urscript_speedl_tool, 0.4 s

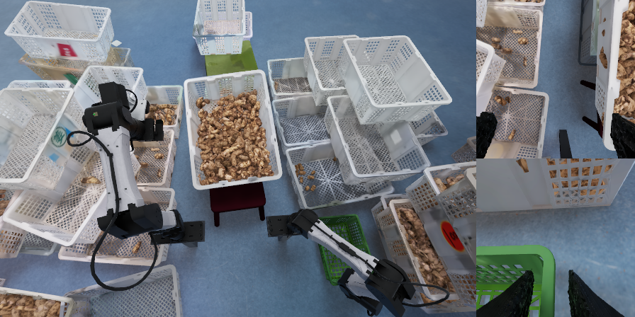R 564 1118 -18, 79 60 17, 9 15 -98, 31. L -318 607 423, -3 90 44, 100 1 5, 94. Camera 1214, -2 88 47, 100 2 0

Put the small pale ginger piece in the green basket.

speedl(in_tool([0.092, -0.105, -0.132, 0.10, -0.23, -0.01]), a=5) # right
rq_move(123) # right
speedl(in_tool([0.000, 0.000, 0.000, 0.00, 0.00, 0.00]), a=5) # left
rq_move(0) # left
